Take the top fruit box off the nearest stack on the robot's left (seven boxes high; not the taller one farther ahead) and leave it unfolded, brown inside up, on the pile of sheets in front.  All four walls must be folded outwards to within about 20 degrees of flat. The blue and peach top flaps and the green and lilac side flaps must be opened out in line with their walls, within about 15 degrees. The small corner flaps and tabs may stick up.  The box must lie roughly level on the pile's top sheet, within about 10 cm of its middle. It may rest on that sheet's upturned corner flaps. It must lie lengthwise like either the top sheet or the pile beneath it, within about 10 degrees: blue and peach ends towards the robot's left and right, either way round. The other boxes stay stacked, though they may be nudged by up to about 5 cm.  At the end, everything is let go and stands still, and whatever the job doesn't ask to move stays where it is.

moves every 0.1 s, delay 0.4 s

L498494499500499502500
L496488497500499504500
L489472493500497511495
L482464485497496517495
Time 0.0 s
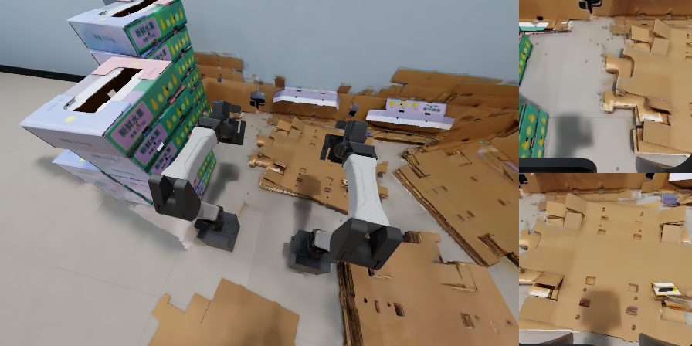C556 R573643364519568571597500474073 L465643390518570570597498477073

L475454478494494525492
L467453473491492531500
L461456470487490536492
L456460466485488539495
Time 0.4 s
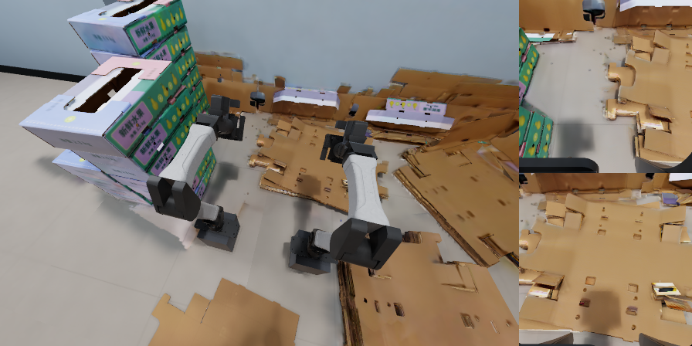C556 R573643364519568571597500474073 L465636391516566573598500478072

L452462465489489541491
L449463464494491542500
L445463466497492543492
L444459471499491544500
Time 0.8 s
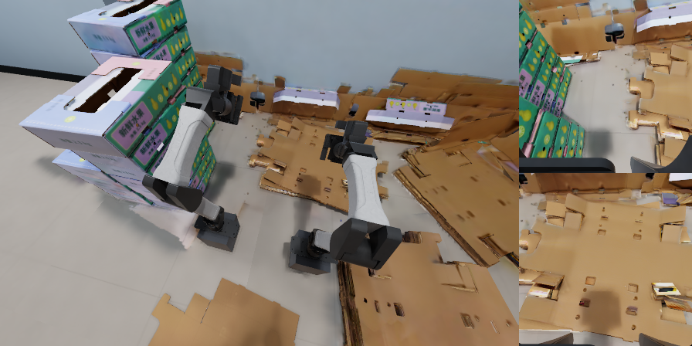C556 R573643364519568571597500474073 L461610389501560580597519484061

L443458477497490544493
L444458480495488543500
L442459482491486541500
L442463485487485539500
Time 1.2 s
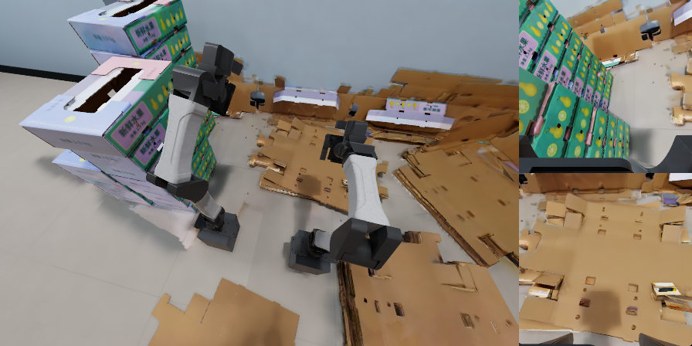C556 R573643364519568571597500474073 L449588380474549583586552496047

L439468488483484535494
L440472490480485531494
L440475493480488526500
L440479496480490522500
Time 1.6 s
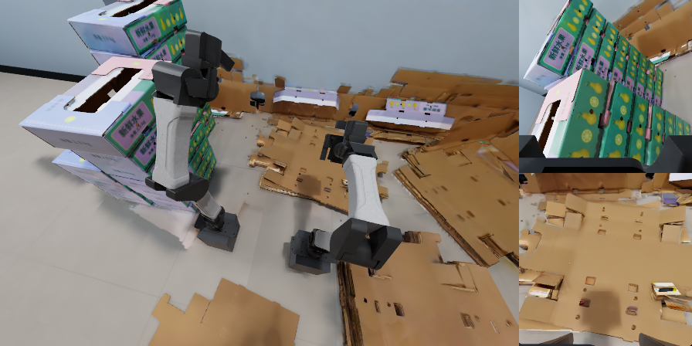C556 R573643364519568571597500474073 L434572374451531581564576509043

L447483503481495518500
L455485511485500515500
L470491519488505511496
L480496523490507508500
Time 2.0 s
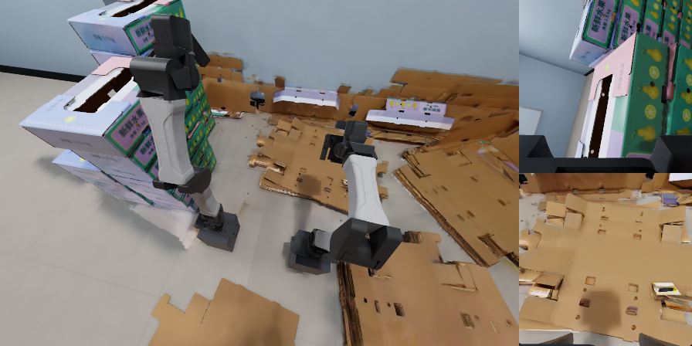C556 R573643364519568571597500474073 L415561368431523568542590513036

L492497520494508505500
L498499515496506503500
L500503513496505502500
L500505511495504501500
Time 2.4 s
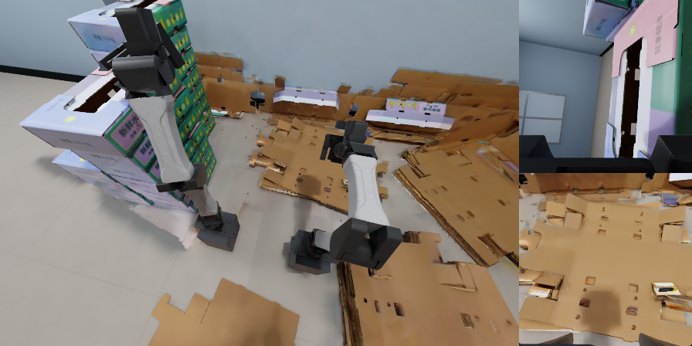C556 R573643364519568571597500474073 L396555364419519556526596505033

L500506510496503500500
L500505509496502500500
L499505508497502500500
L499505507497501500500
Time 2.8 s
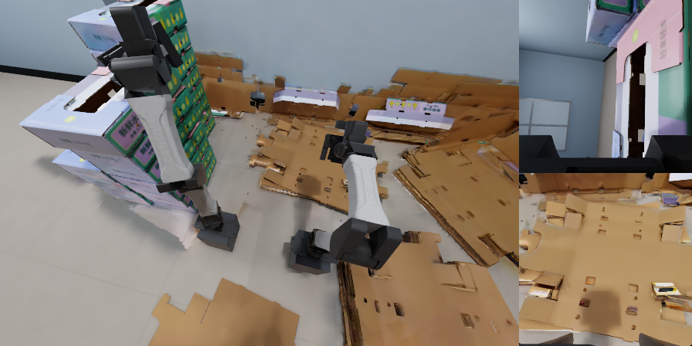C556 R573643364519568571597500474073 L395553366421517558523597503030

L499505507
L499504504
L499503503
L499503503
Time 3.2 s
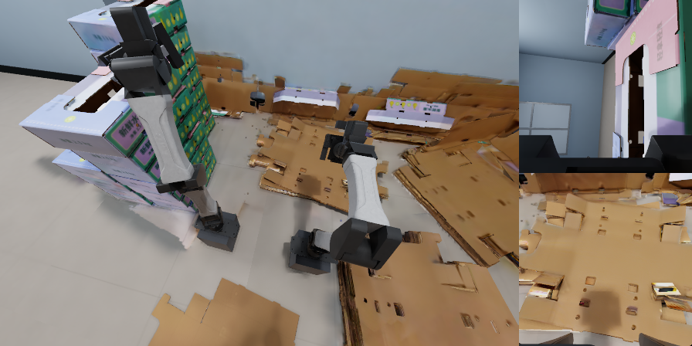C556 R573643364519568571597500474073 L395554367422518560523597501030

L499503503
L499502502
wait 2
L500500498
L500499497
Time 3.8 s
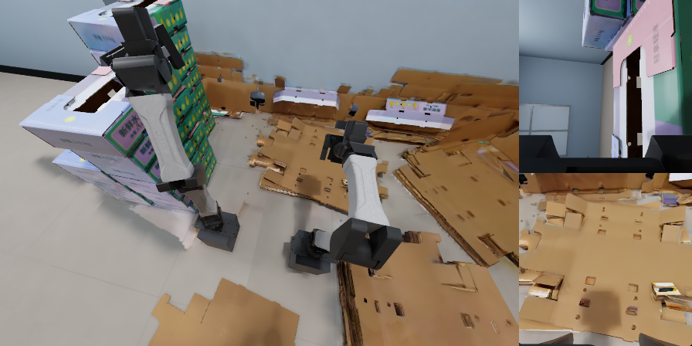C556 R573643364519568571597500474073 L395554368422519560523597499030

L500499497
L500499497
L501500497
L501500498
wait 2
L497501501
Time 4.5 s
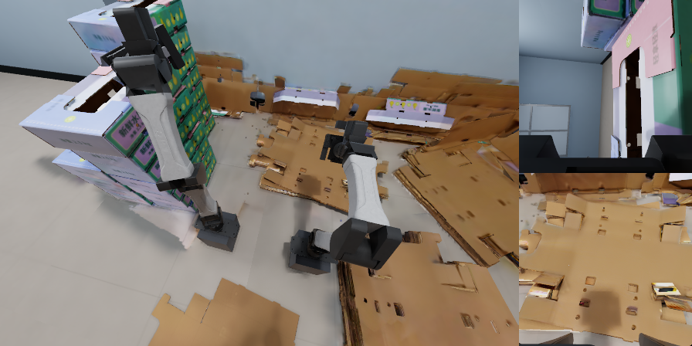C556 R573643364519568571597500474073 L395555369422519560523597499030

L494501503
L485502509501502500511
L478503518501503500511
L470503527502505500514
L467499533505507501509
L463499540505508502516
L462502545504509502509
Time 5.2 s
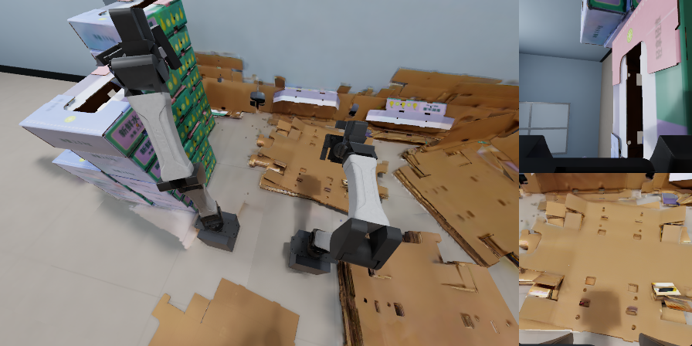C556 R573643364519568571597500474073 L392556368421520558524597498040

L464506544504509500510
L467507538504508499500
L475508528504507498500
L481507519505506497500
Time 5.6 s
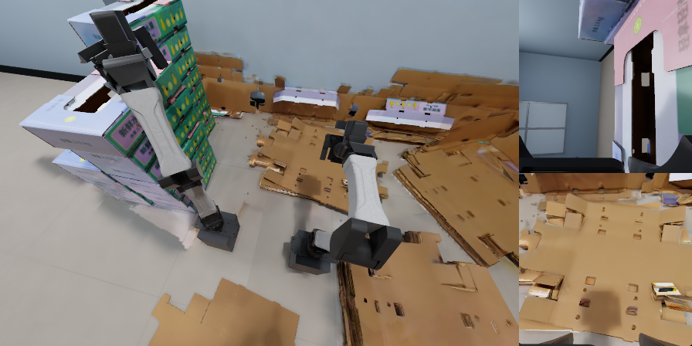C556 R573643364519568571597500474073 L380557373422520559525597500059

L488511513504505495500
L491518513503504493500
L493524513502503492500
L495523511503503492500
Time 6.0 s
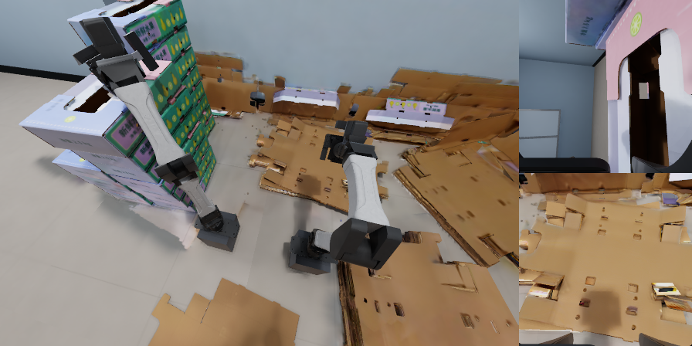C556 R573643364519568571597500474073 L369564382425524562529596497064

L495511506505502495500
L495498502507501498500
L492488501508501500500
L488487502507501501500
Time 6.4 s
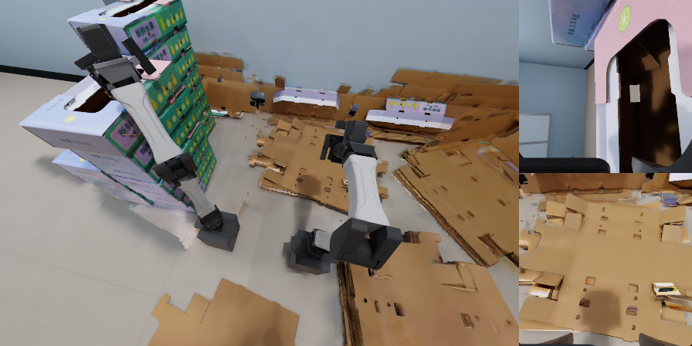C556 R573643364519568571597500474073 L366569384428529563534594495064

L484488504507501501500
L482497508504501500500
L483504512501501500466
L486507514500502500466
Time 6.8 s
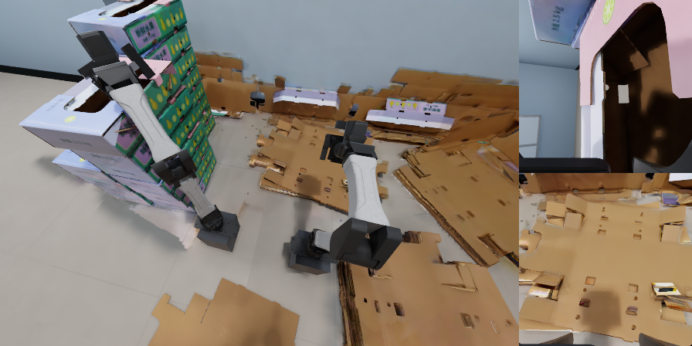C556 R573643364519568571597500474073 L363574385430533563539592494064

L491504512500502502460
L494499509500501504469
L494496507500501505487
L497496505500501504493
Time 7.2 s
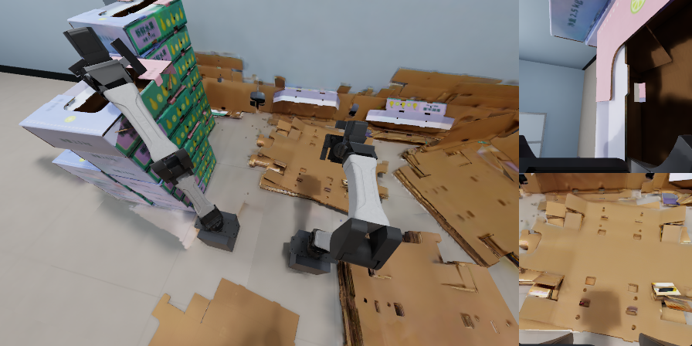C556 R573643364519568571597500474073 L358572385429530564537593498042

L499501503
L500502503498500501500
L500502502
L500501502
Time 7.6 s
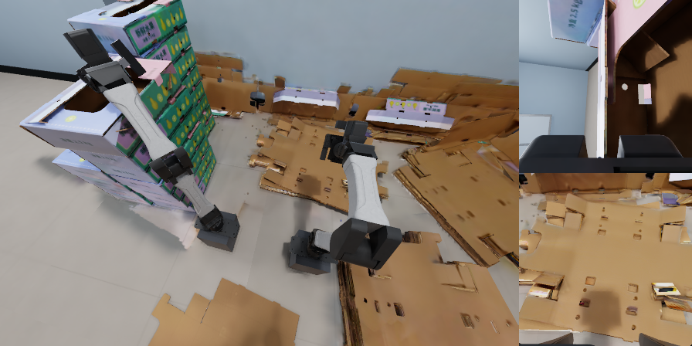C556 R573643364519568571597500474073 L356571386428527564533594497003

L500501502498500501497
L500501502
L500504503
L500504503
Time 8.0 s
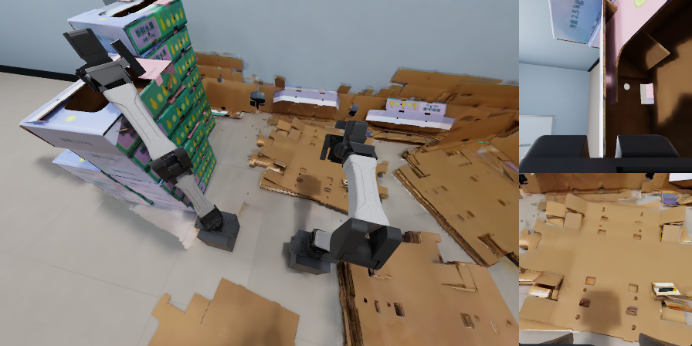C556 R573643364519568571597500474073 L355570387428526564532595496002

L500504503
L500504503
L500504503
L500505503
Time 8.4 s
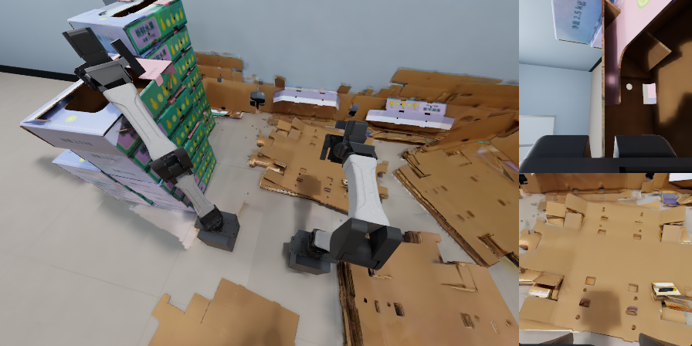C556 R573643364519568571597500474073 L356569386428525565530595496001

L500505503
L499505503
L499505502
L499505501
L499505501
L499504501
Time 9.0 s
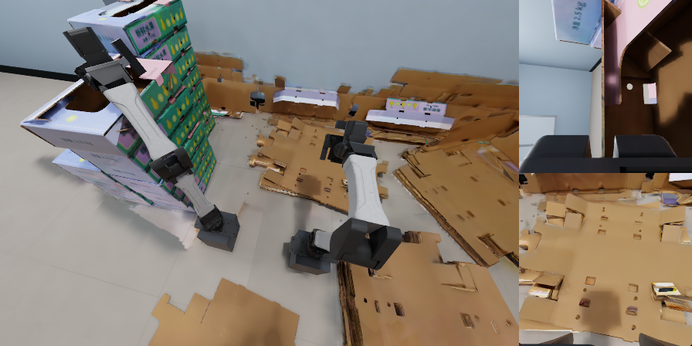C556 R573643364519568571597500474073 L356569387428525564530595496001

L499504501
L500501501499500501499
L501496500499500502499
L502486500500500506499
L504474499501500510499
L510462497501500514499
L517450494503499517499
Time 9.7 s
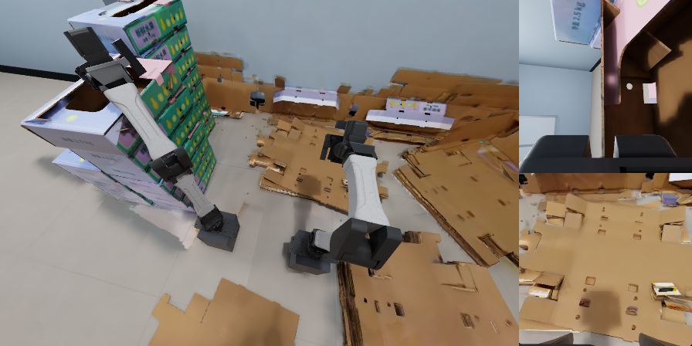C556 R573643365519568571597500474073 L356569387428525564530595496001

L529446488504499518499
L537446483505498518499
L547451480505497516499
L556444474509497517499
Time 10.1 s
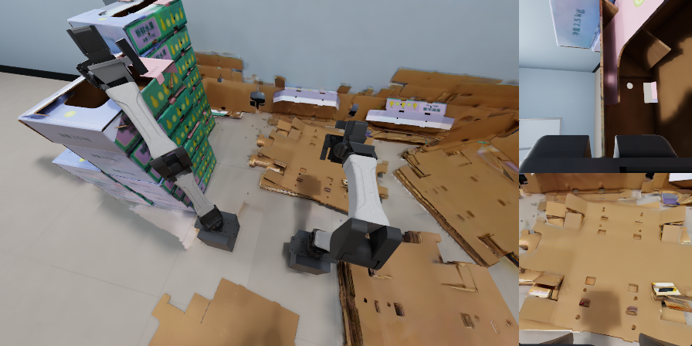C556 R573643365519568571597500474073 L357567389427523565525597493001

R502501500 L564440469512496517499
R505502500499499500500 L566441465514496516499
R512505499498497500493 L567448467514495513499
R519508499497495500493 L565458470513494509499
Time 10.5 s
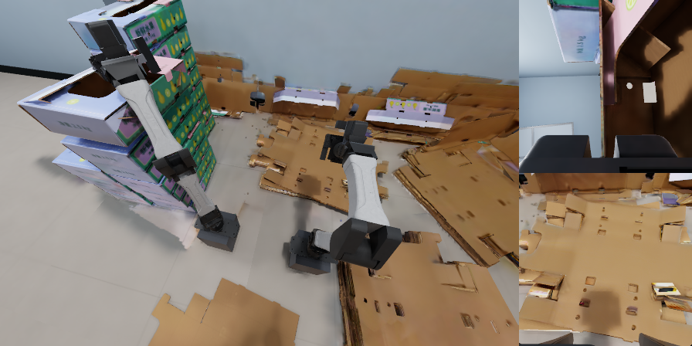C556 R573643365519568571597500474073 L366564392427522565518598487001

R529514499495491500485 L563469473511493506499
R533519501494488501493 L559477474509491504499
R536524502492485501482 L556483476509493502498
R535525501492483501495 L554484477509495501498
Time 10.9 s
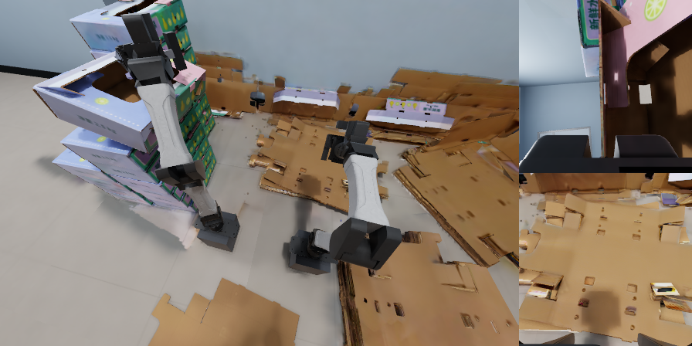C556 R575643364519568571597500474065 L393554391429511570505599489001

R534524500492481502482 L552488484510500499499
R533524498492481502495 L554489492511505497499
R532526496491481503482 L555496501511511494499
R531528495490481503495 L556501507510516491499
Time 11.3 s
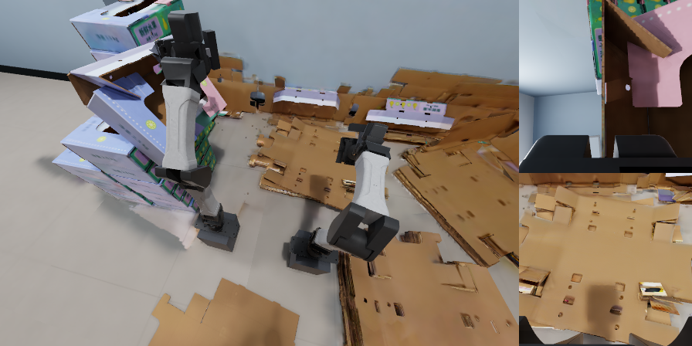C556 R589646363517571568598498478044 L420551392433507574498599489001

R530529494490482504482 L556511511508521488499
R530529493490482504495 L556518512507524486499
R526527492491484505489 L554528508505529484499
R523526491491485505500 L551529499505532482499
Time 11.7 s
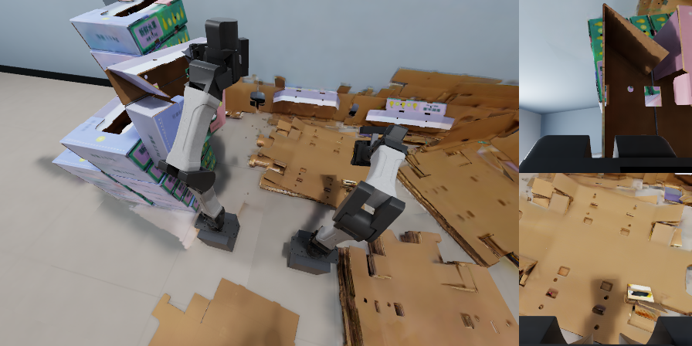C556 R603651364509574566600496491021 L442553393443507582493599488001

R513522492492488505492 L542526483507534479499
R505520492493490506500 L536521473510534477499
R497517493495493506500 L534521467510535476499
R494515494496495506500 L537521468509535476499
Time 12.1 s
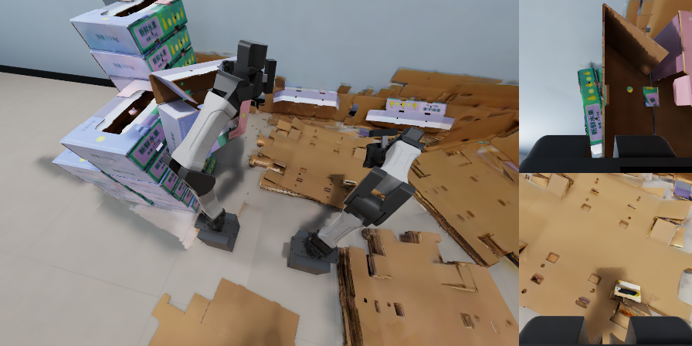C556 R617656364502579562600495504004 L464569399466516593490597479001

R493514494496497506500 L543519467509534477499
R494514495496497506500 L547517465508533478499
R494513495496498506500 L548510459507530479499
R495513495496498506500 L547503454506526479499
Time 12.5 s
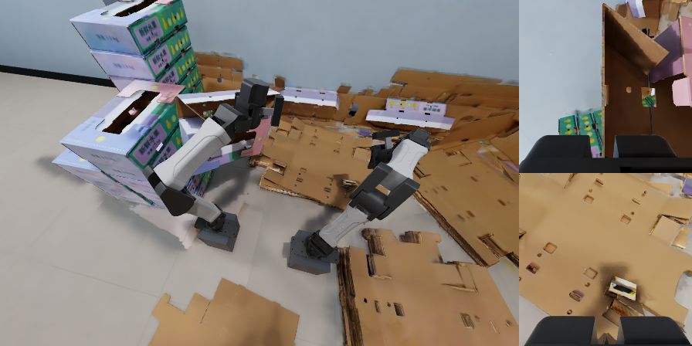C556 R621658363498580559599494512000 L477589391500527596488596474001

R496512496497499506500 L545496448506523479499
R497508497498500504500 L542494446505520479499
R498503498 L538496447503516479499
L533497450501513480499
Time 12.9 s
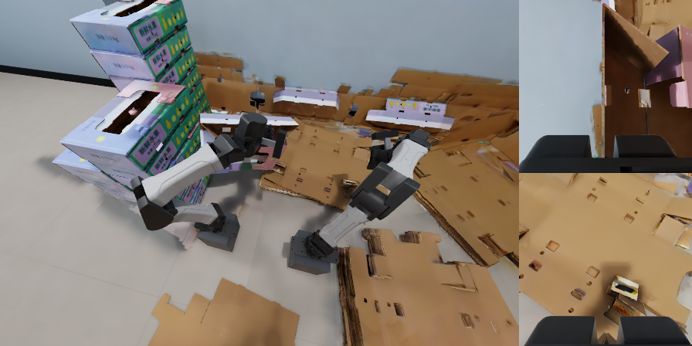C556 R620659363495581558599496514000 L491608379533532589483595472001

L527495457500509480499
L523493463499507480499
L515487476500502480499
L511484486499499481499
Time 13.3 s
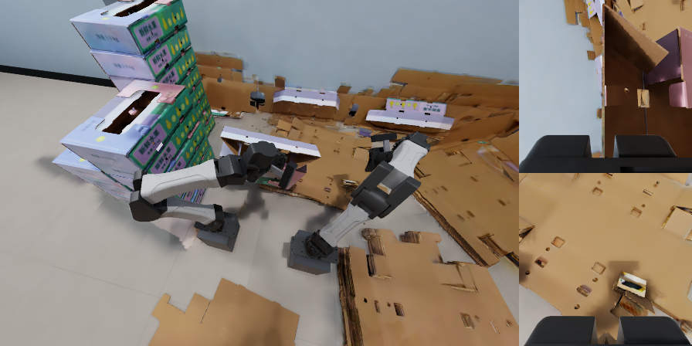C556 R619662362491582556599501514000 L509618359559533573477594476001

L504480498499496483499
L500478504500495483499
L498476506500494484499
L498477505500495484499
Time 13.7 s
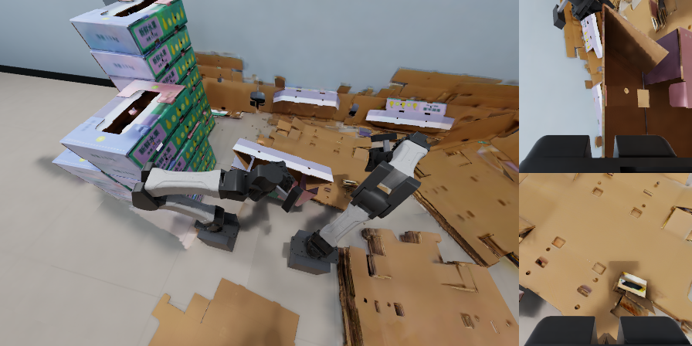C556 R619662362491582556599501514000 L517624345570533563475594478001

L498476505500495485499
L498477505500496485499
L499478504499496486499
L499481503499497487499
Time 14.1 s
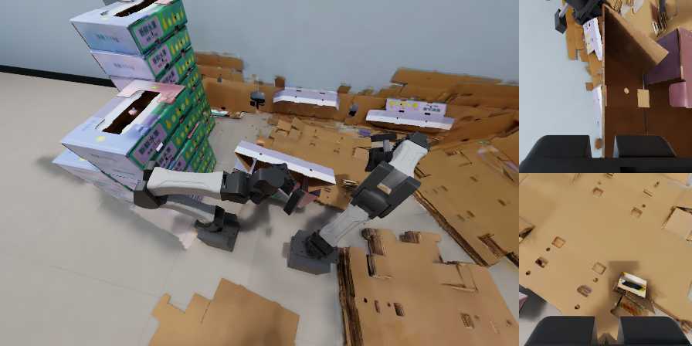C556 R619662362491582556599501514000 L519625343571532563477595478001

L499484502499498490499
L499486501500499492499
L500491500500500495499
L500496500
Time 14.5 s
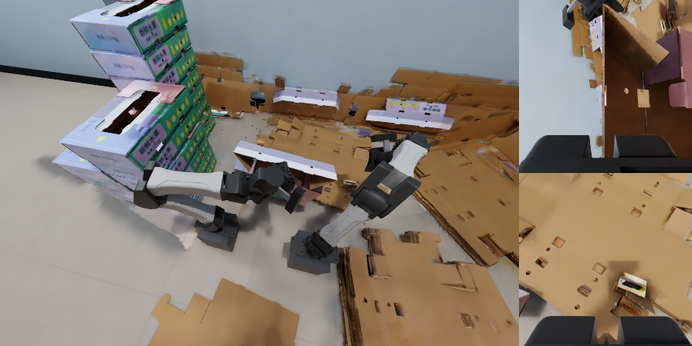C556 R619662362491582556599501514000 L519623344571529565482596477001

hold
hold
hold
hold
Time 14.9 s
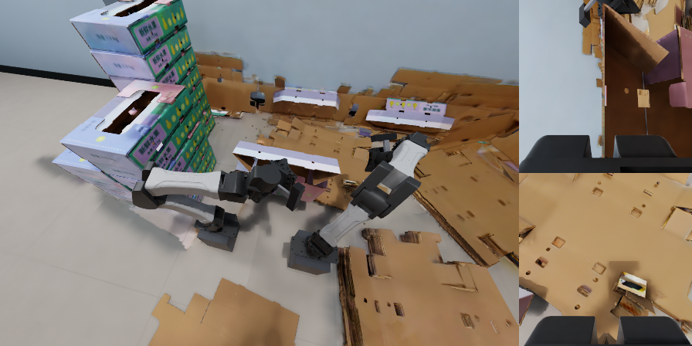C556 R619662362491582556599501514000 L518619344572523566491597477001

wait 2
R501498501
R501498501
R501498501
R501498501
R501498501 L501505499
L501509499
R501498501 L500519497
L501525497
L501532496499500499499
L501535494498500498499
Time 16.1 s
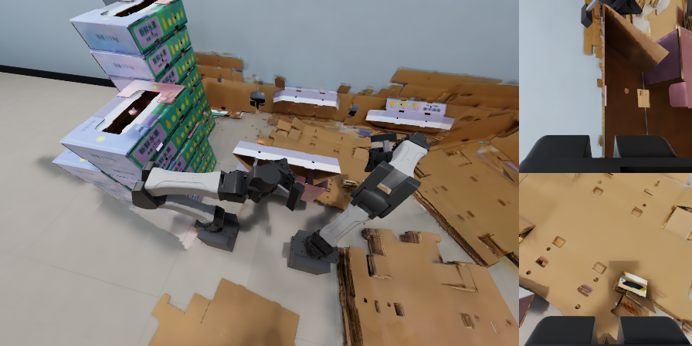C556 R619662362491582556599501514000 L518619344572523566491597477001

L501535494498500496499
L500535494497499495499
L502530500497498494499
L504525506497498493499
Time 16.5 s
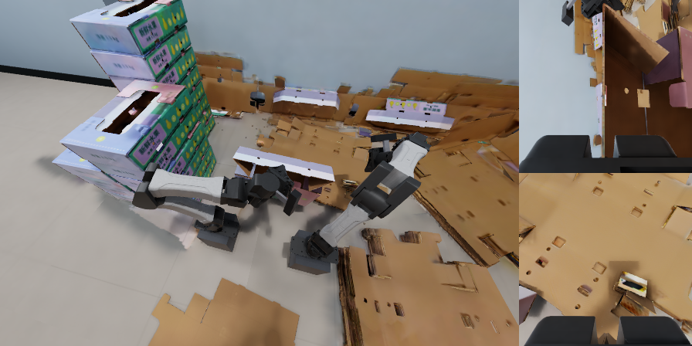C556 R619662362491582556599501514000 L517630344571526565486596477001

L509516520497498494499
L515512531496499495499
L521505544496500497499
L526500549496503499499
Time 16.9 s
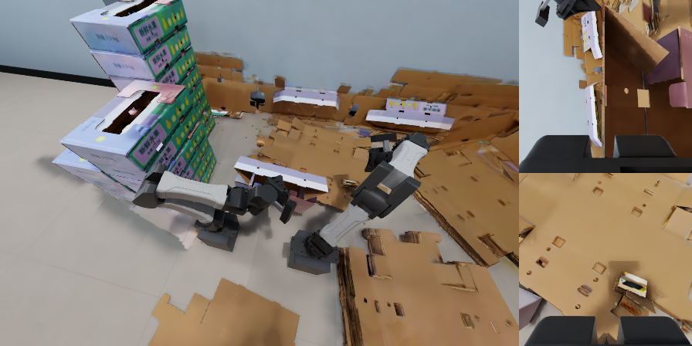C556 R619662362491582556599501514000 L516644342571529564484596475001

L531496553496506500499
L536489554496508499499
L539490554495509499499
L539491555495509498499
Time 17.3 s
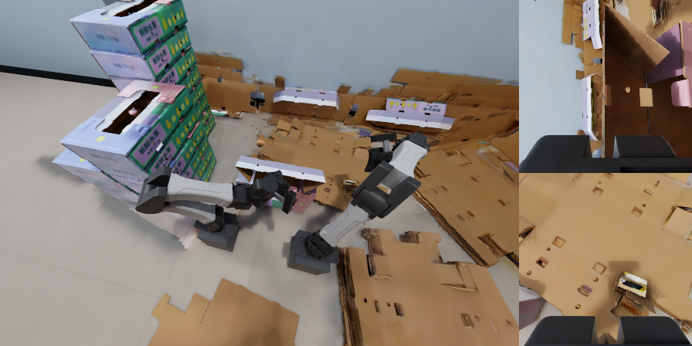C556 R619662362491582556599501514000 L517649352568528568490595470001

L538493556495509498499
L537495557495508498499
L535500558494507498499
L533504559494506499499
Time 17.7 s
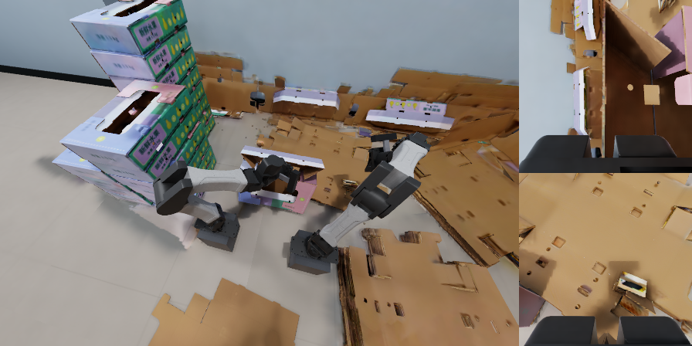C556 R619662362491582556599501514000 L522651374565536567487592463001

L530511558493505500499
L527516558492504501499
L525523556490504502499
L523529555489504502499
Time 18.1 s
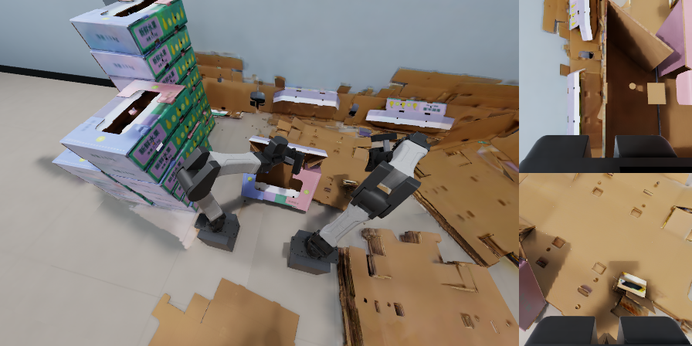C556 R619662362491582556599501514000 L530653393567541562486589457001

L522535552489504502499
L521541549488504503499
L519549544488503503499
L516555540487503504499
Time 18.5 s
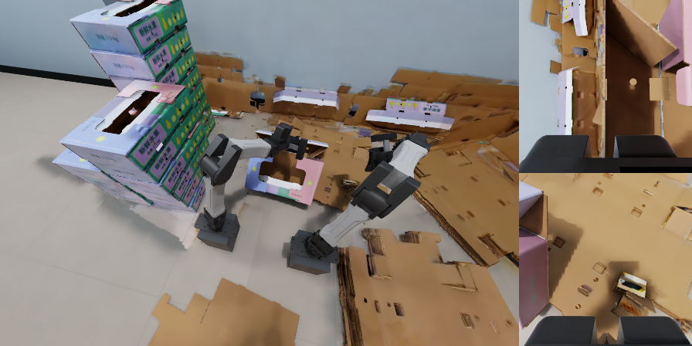C556 R619662362491582556599501514000 L537658413567546558485585450001

L513560535487502504499
L511562532486502504499
L508563526486502504499
L506563522486502504499
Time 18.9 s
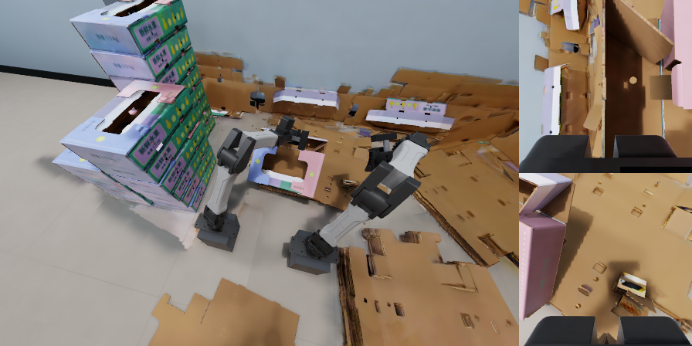C556 R619662362491582556599501514000 L543667428567551554484581444001

L504562515487502503499
L503562511488502503499
L501562505488502503499
L500560502488501503499
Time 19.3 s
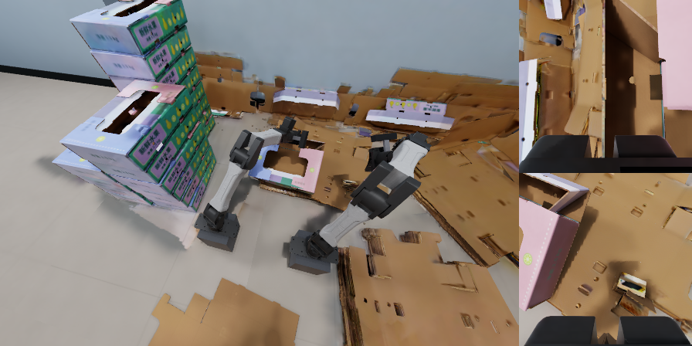C556 R619662362491582556599501514000 L548684441565559548480575436001

L498553499489501502514
L497548497490501502506
L495539495491501502523
L495535494491501502513
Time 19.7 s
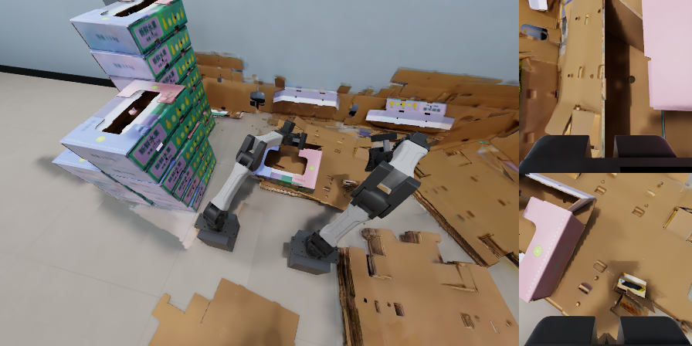C556 R619662362491582556599501514000 L550697447564562545479571433001

L492533488490501502526
L489528485490501503509
L483518481490500503507
L478504478491500502500
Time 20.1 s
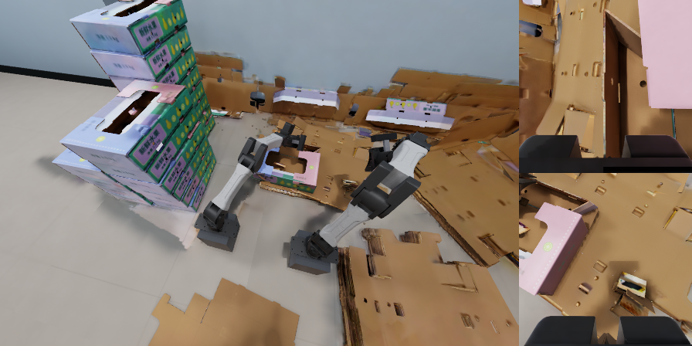C556 R619662362491582556599501514000 L550702449564562545479570432018

R496501500 L475478476492496498495
R492503500500501500500 L475460475493492496495
R481506500499504499500 L474451471492484492488
R470511499498506500500 L472449466491478491490
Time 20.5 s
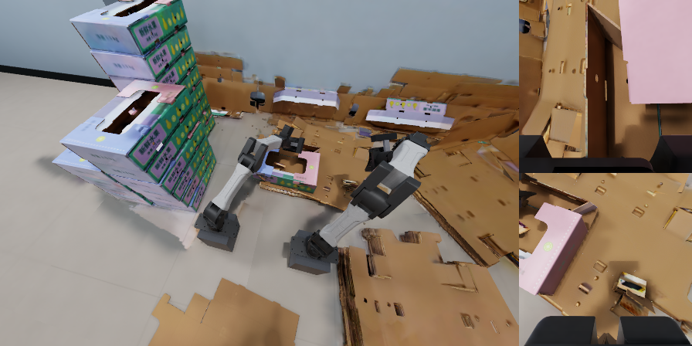C556 R619662362491582556599501514000 L547708446562566541477566429038

R456518500497508501500 L469453460489471490483
R451520502497511501500 L466457457487467490492
R450522502497513501500 L466465453485463489484
R452521503497515500500 L464472450483461489500
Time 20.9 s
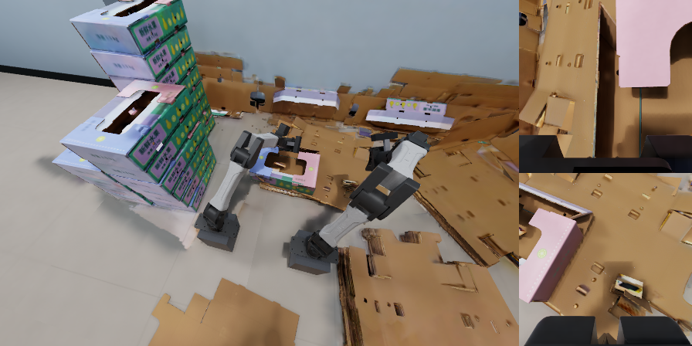C556 R617660362495582558599498511000 L538698436560569541483561423021

R454521503497516500500 L458482450481458489500
R454522502497517500500 L452491448478455490500
R454523501497518500500 L447501445475452490500
R454524499497518500500 L444508441473451491500
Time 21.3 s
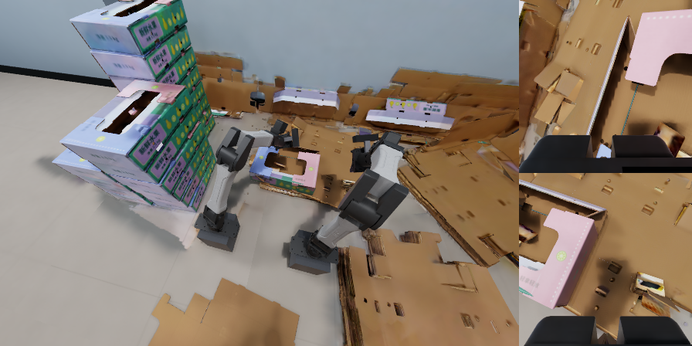C556 R600664362499583556600498505000 L528682423554567551512554417000

R454524499497519499500 L443512438472450491500
R454524498496519499500 L442513436471450491500
R459523498496518499500 L445512439473453492500
R464523496496517499500 L448512443475457493500
